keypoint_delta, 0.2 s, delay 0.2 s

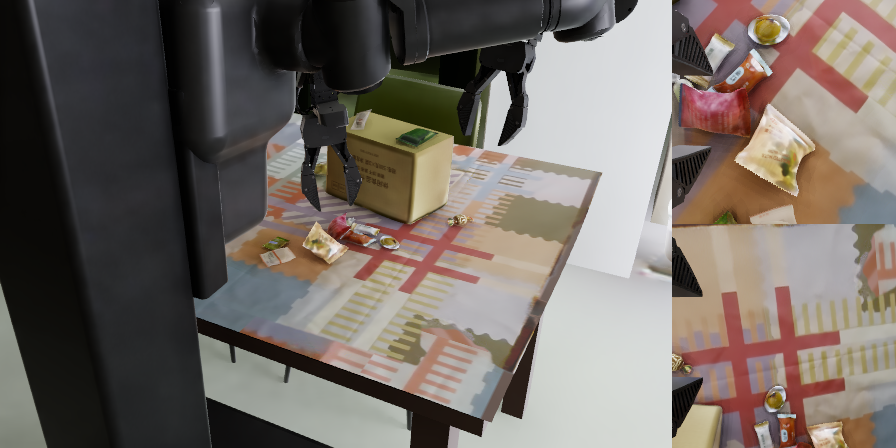R 266 440 1131, -21 96 -18, -80 -7 59, 63. L -4 586 1157, 14 98 -15, -98 12 -15, 56. Camera 656, 0 48 88, 100 0 0

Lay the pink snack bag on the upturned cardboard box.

R500499501504500497496499502 L505537498495500498504500499
